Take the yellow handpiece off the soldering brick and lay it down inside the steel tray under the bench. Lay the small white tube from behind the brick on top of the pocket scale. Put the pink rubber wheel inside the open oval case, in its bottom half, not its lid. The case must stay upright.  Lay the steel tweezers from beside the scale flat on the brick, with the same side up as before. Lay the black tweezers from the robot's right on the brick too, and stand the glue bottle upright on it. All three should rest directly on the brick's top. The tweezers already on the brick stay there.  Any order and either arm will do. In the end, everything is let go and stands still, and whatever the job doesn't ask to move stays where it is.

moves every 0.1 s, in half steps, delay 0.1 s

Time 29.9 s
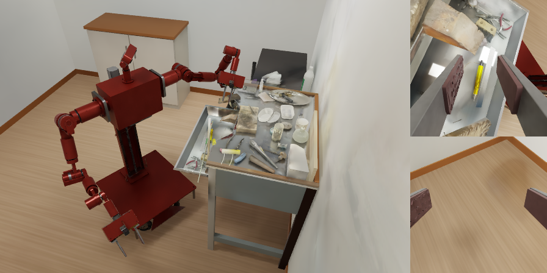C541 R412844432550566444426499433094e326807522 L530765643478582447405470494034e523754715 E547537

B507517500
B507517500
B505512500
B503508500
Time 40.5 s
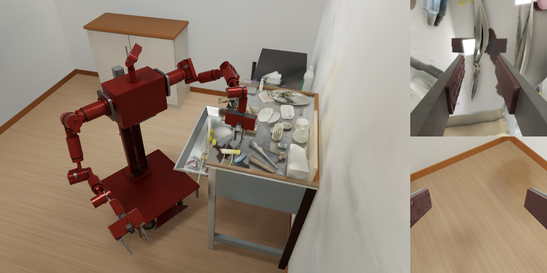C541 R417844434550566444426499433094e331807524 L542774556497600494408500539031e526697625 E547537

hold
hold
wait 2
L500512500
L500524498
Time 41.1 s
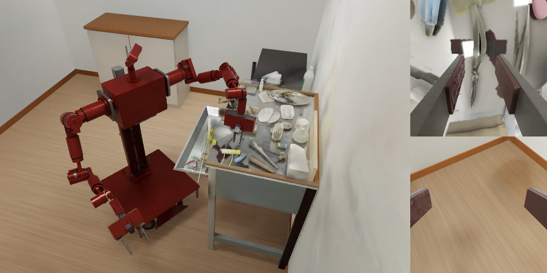C541 R417844434550566444426499433094e331807524 L542775555497600493408500539031e526698624 E547537

L500528496
L498526496
L498524498
L500526498
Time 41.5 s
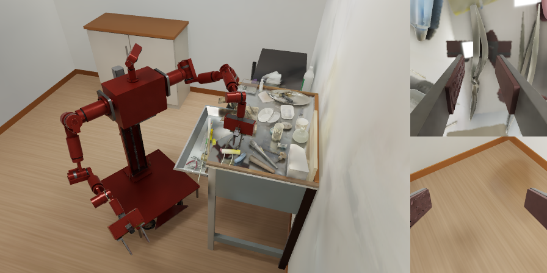C541 R417844434550566444426499433094e331807524 L542780554497600493408500540031e526700624 E547537

L500520498
L500512500
L500510500
L500506500500500500474
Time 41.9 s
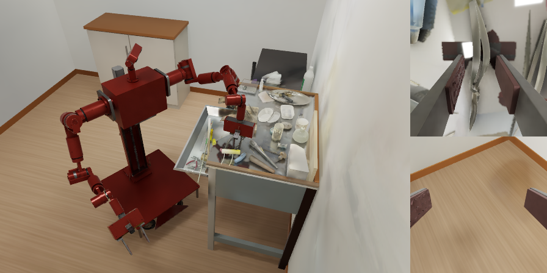C541 R417844434550566444426499433094e331807524 L542784554497600493408500540031e527701623 E547537

L500502500500500500474
L500502500500500500486
L500500500500500500486
L500500500500500500486
L504496510
L508488520
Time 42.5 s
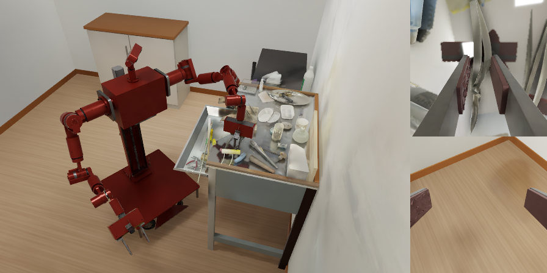C541 R417844434550566444426499433094e331807524 L542784555497600493408500540020e527701624 E547537

L510466522
L508446520
L504432510
L502422502
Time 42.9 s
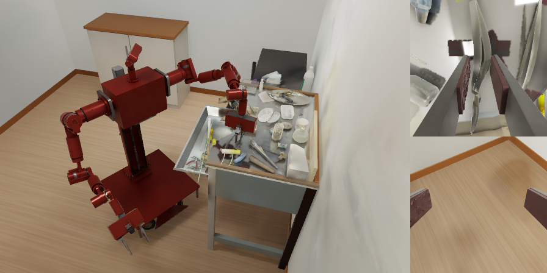C541 R417844434550566444426499433094e331807524 L544774560497600494408499539020e528697628 E547537

L500454500
L498490500
hold
hold
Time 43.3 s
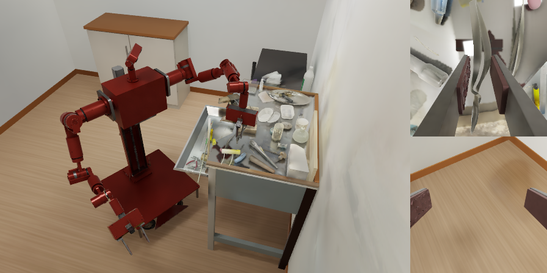C541 R417844434550566444426499433094e331807524 L544767559497600493408500539020e527694628 E547537

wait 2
L504500506500498500490e504500506
L516500524502488500490e514498522
L533500545502476500490e525496540
L543502565502466500490e535496561
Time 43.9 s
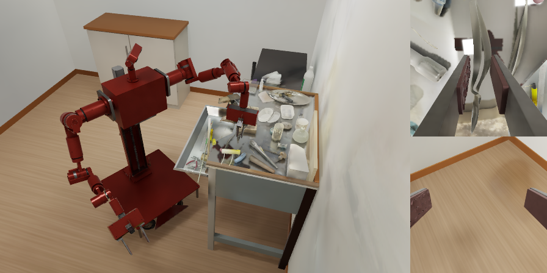C541 R417844434550566444426499433094e331807524 L547768564497600494405499531020e529694633 E547537

L547502581502458500490e539500575
L548502589502454500490e541504585
L544504591502452498490e538508589
L538506591500454498490e532512593
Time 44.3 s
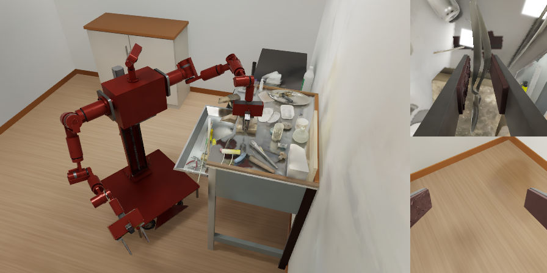C541 R417844434550566444426499433094e331807524 L557769582500600495400499496020e537695649 E547537

L532508585498456500490e528516594
L525508576496458500490e521518584
L517508560496466498490e513518572
L511506546496476498490e509514554
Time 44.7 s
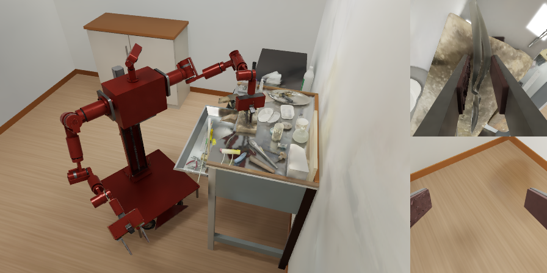C541 R417844434550566444426499433094e331807524 L562771599502600494406500466020e542698665 E547537

L506504526498486500490e505510532
L504500510e502504510
hold
hold
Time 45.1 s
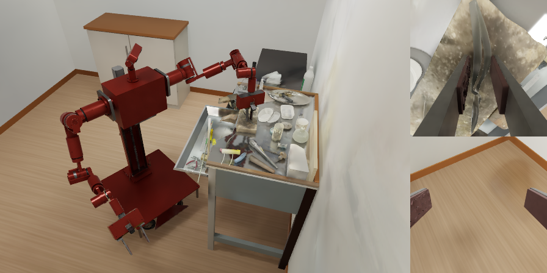C541 R417844434550566444426499433094e331807524 L563771602502600493408499460020e543700671 E547537

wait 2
L500512500
L500524500
L502528502
L502522502
L500514500
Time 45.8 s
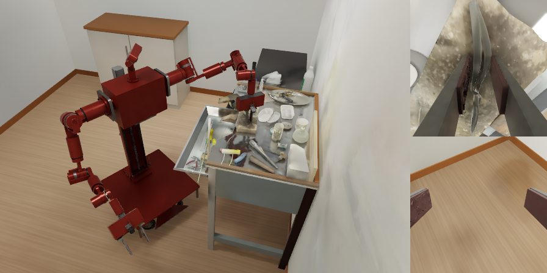C541 R417844434550566444426499433094e331807524 L563775603503600493408500461020e543701672 E547537

L500510500
L500506500500500500514
L500502500500500500514
L500500500500500500507
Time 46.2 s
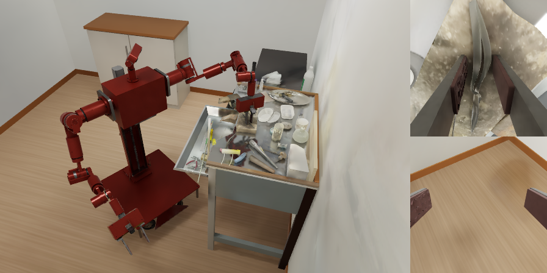C541 R417844434550566444426499433094e331807524 L563777603503600493408500461033e544702672 E547537

hold
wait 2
L500484500
L500468500
L500448500500500500506
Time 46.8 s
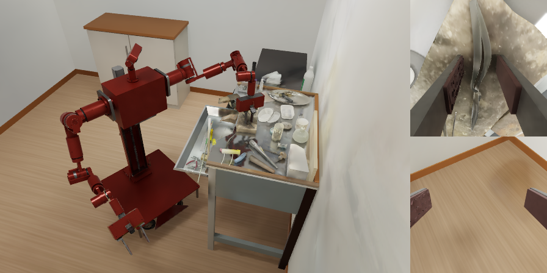C541 R417844434550566444426499433094e331807524 L563774603502600493408500460033e543700672 E547537

L500432500500500500506
L500456498
L500490500
hold
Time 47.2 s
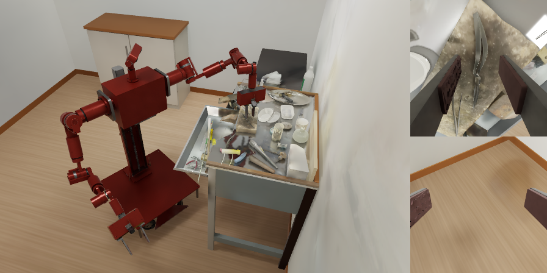C541 R417844434550566444426499433094e331807524 L563765602503600493408500460038e542696670 E547537

hold
L498498496e500500498
L496496484500494498500e498496488
L492494472500488496500e496492474
L485492458500484496500e493490462
L479492446500480494500e491488450
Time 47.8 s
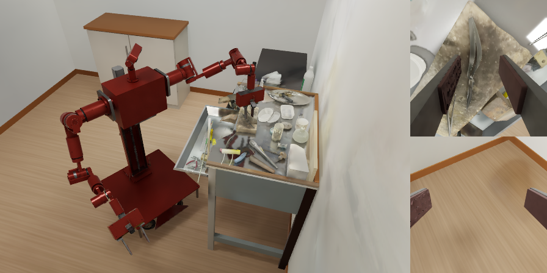C541 R417844434550566444426499433094e331807524 L561764598505600494412501453038e541695665 E547537

L471490436500478494500e487488440
L465492429500476494500e483488432
L457496423498474494500e479490428
L447498419496472494500e475492426
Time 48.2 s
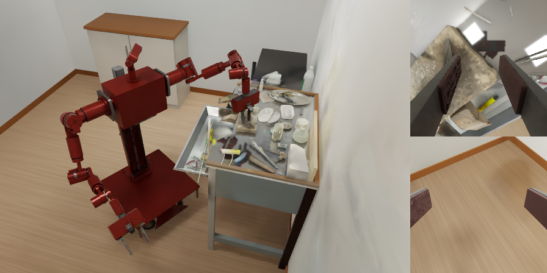C541 R417844434550566444426499433094e331807524 L554762583511599495423505436038e537693652 E547537

L439500419496472496500e471496424
L431504419496472496500e467500423
L429508425496474496500e463502427
L423512429496476498500e461504431
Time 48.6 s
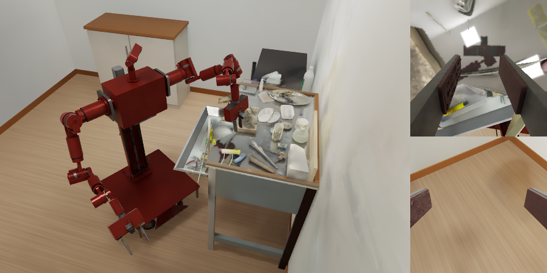C541 R417844434550566444426499433094e331807524 L540763565515599494439505421038e530692636 E547537

L425514435494476500500e463506439
L427514443494478500500e463508445
L433512453496482500500e467508452
L443512465498486502500e471508460
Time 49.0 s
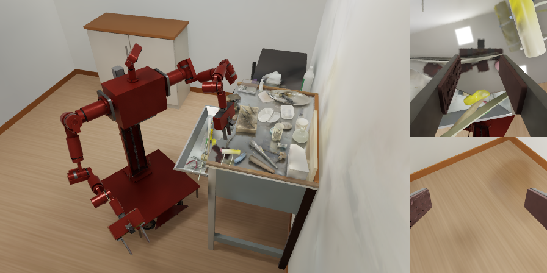C541 R417844434550566444426499433094e331807524 L524765553516598493454501411038e523693625 E547537

L458510475498490502500e480506472
L476506486e488504486
L492502496e496502496
hold
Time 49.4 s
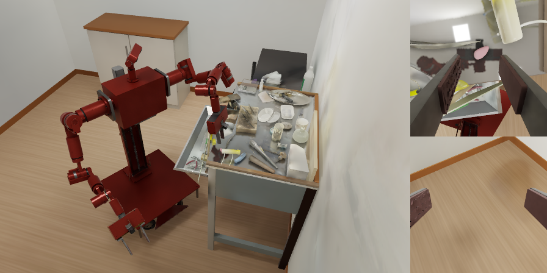C541 R417844434550566444426499433094e331807524 L519767550516599493458500409038e520695620 E547537

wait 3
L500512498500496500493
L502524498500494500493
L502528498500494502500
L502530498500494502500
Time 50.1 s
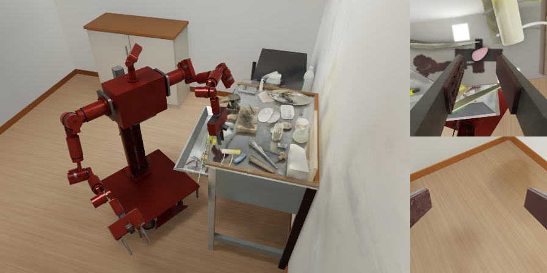C541 R417844434550566444426499433094e331807524 L519770549515599493462500408032e520696619 E547537

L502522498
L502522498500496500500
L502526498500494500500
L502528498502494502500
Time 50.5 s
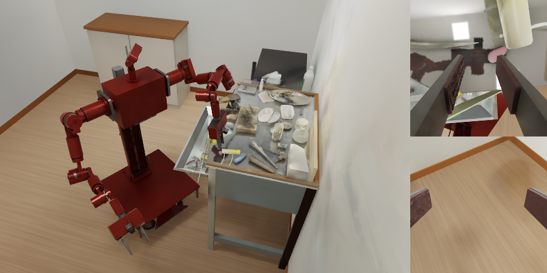C541 R417844434550566444426499433094e331807524 L519775548515599494465499406032e521699618 E547537

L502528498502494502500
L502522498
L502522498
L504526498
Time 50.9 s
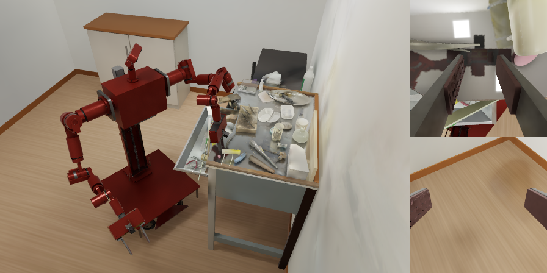C541 R417844434550566444426499433094e331807524 L520781548514599495468500405032e521701617 E547537

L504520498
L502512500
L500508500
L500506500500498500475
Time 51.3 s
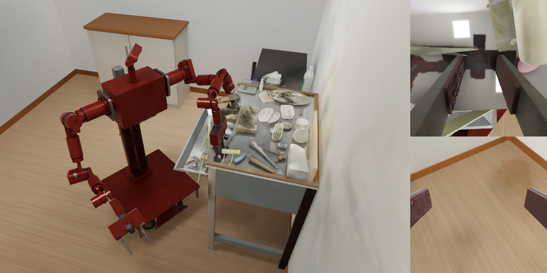C541 R417844434550566444426499433094e331807524 L520784548514599495468500405032e521703617 E547537

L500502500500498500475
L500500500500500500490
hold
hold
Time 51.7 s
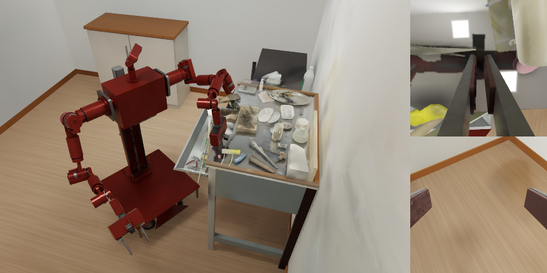C541 R417844434550566444426499433094e331807524 L520784547514599494468499405006e521703617 E547537

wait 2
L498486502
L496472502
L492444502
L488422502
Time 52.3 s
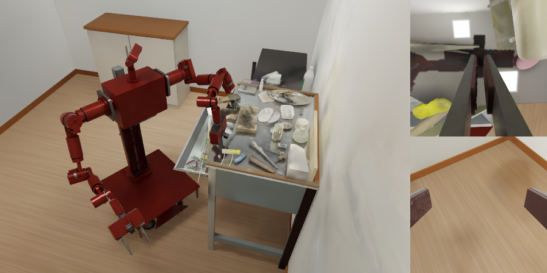C541 R417844434550566444426499433094e331807524 L519778548514599495469500405006e521700618 E547537

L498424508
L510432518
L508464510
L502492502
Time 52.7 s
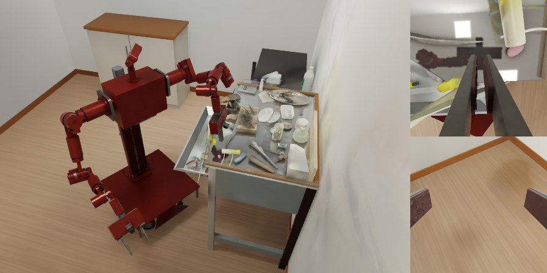C541 R417844434550566444426499433094e331807524 L520764551515599495469500405006e519694619 E547537

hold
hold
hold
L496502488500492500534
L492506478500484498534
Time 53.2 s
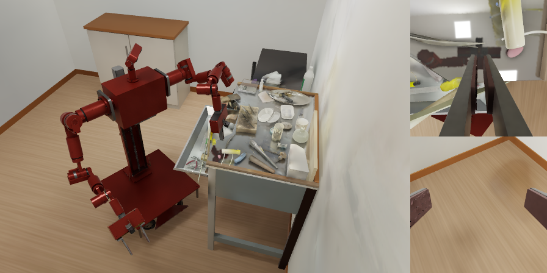C541 R417844434550566444426499433094e331807524 L520764550515599495471500404020e518694618 E547537

L490508476500484498519
L492508476500484498500
L494504486500490500500
L494504488500492500500
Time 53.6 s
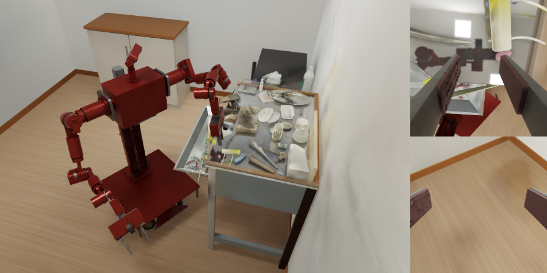C541 R417844434550566444426499433094e331807524 L517766545516599497481500402039e513695613 E547537

L494506484500488498500
L494504484500488498500
L494504484500488500500
L494504486500490500500
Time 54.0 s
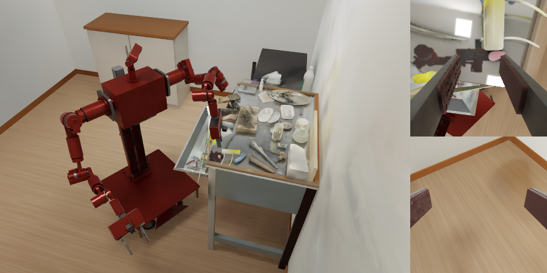C541 R417844434550566444426499433094e331807524 L517766542517599498490499400039e508697610 E547537

L494504488500492498500
L496504490500494498500
L496504492500494500500
L496504492500494500500
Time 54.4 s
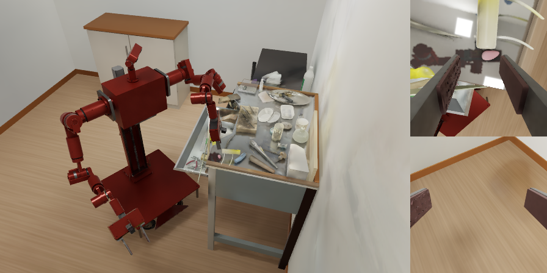C541 R417844434550566444426499433094e331807524 L516767539518598499496499400039e505698606 E547537

L496502492500494500500
L498502492500494500500
L498504492500494498500
L496504492500494498500
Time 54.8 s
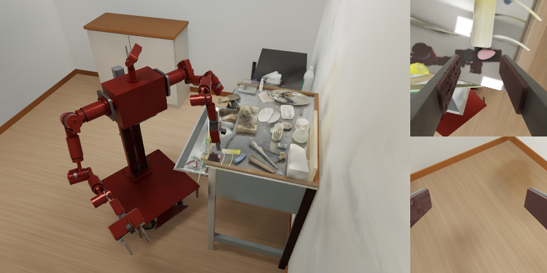C541 R417844434550566444426499433094e331807524 L515768538518598499500499400039e501700604 E547537

L496502492500494500500
L496502492500494500500
L496504492500494500500
L496504492500494500500
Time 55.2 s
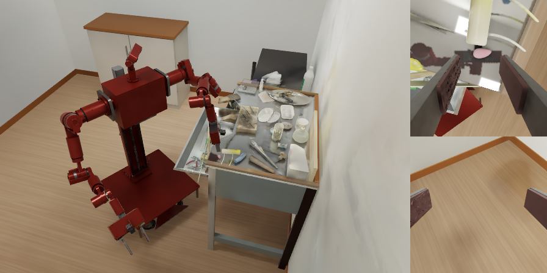C541 R417844434550566444426499433094e331807524 L515768536519598500506499400039e498702601 E547537

L496502492
L496502494500496500500
hold
hold
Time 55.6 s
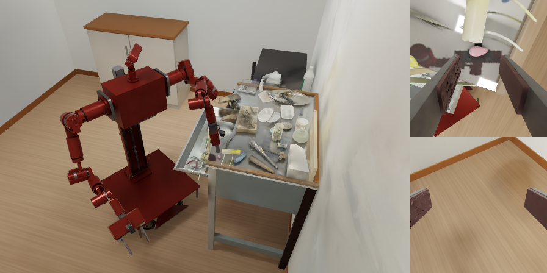C541 R417844434550566444426499433094e331807524 L514769535519598501508499400039e495704599 E547537

hold
hold
L502512500
L504524500
L506528502
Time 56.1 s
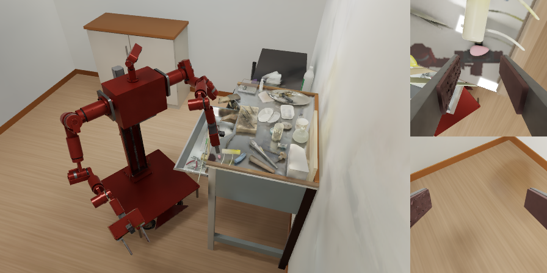C541 R417844434550566444426499433094e331807524 L514771535518598501508500400039e495705599 E547537

L508528502
L506528502
L506526502
L506526500
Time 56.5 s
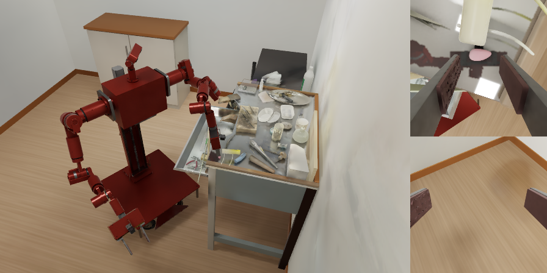C541 R417844434550566444426499433094e331807524 L515777535518598501508500400039e499706600 E547537

L504522500
L504522502
L508526502
L506520500
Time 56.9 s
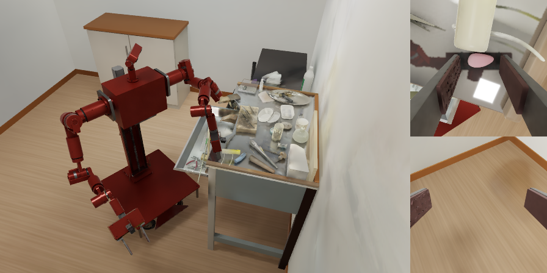C541 R417844434550566444426499433094e331807524 L516782535518598501508500400039e501708601 E547537

L502512500
L500510500
L500506500500500500467
L500500500500500500467
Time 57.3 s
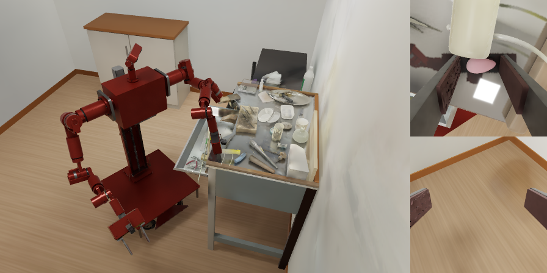C541 R417844434550566444426499433094e331807524 L517784535518598501508500400028e502709601 E547537

L500500500500500500480
L500500500500500500480
L500500500500500500480
L498486500
L496472500
L490444498
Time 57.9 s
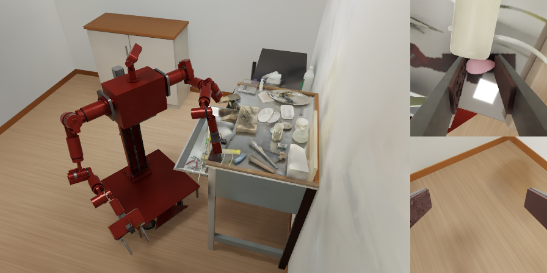C541 R417844434550566444426499433094e331807524 L517782535519598501509500400028e501707601 E547537

L484422498
L496424506494500498490
L510434516488500496490
L512460510492500496490
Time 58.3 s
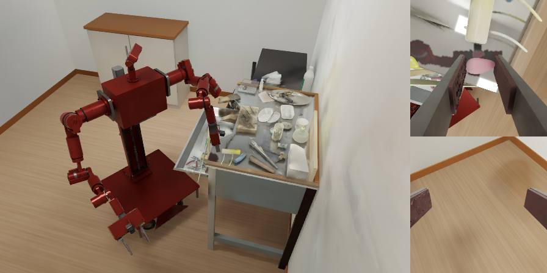C541 R417844434550566444426499433094e331807524 L515766537520598498508496400028e500701603 E547537

L506488502
L502500500
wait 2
L506498502e504500502
L524494512500504500490e516498510
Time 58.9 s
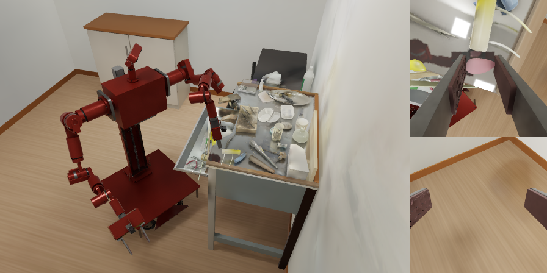C541 R417844434550566444426499433094e331807524 L517764537521598496508495400028e505697607 E547537

L548492523502508502490e534496524
L573488535502512502490e549494535
L593484551502516500490e565494551
L607484564502518502490e575496565
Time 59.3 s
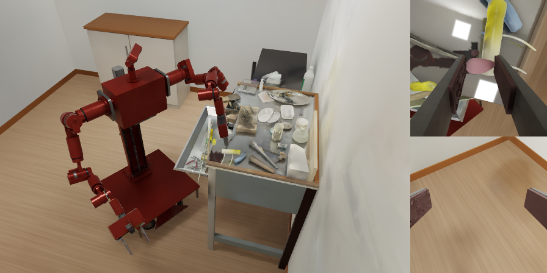C541 R417844434550566444426499433094e331807524 L531762544520598496498496400028e514696614 E547537

L613486576502520502490e577498577
L617490590502524500490e577502589
L618494602502526502490e578508601
L618498616500526502490e574514613
